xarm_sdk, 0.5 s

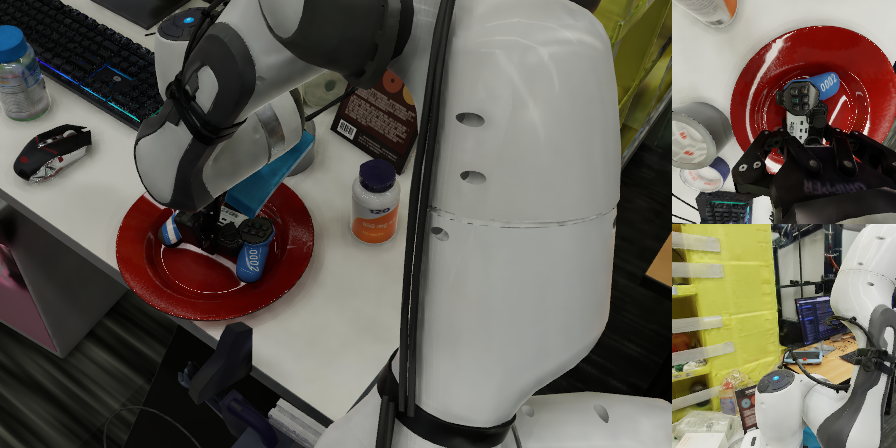R 261 484 20, 0 0 -100, -100 -9 0, 58. Camera -229 -17 875, 53 35 -77, 56 -83 1
arm.set_servo_cartesian([261.3, 483.7, 20.3, -179.9, 0.0, -84.8])
arm.set_gripper_position(561)

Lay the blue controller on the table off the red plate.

arm.set_servo_cartesian([260.8, 482.1, 74.6, -179.9, -0.1, -84.7])
arm.set_gripper_position(166)
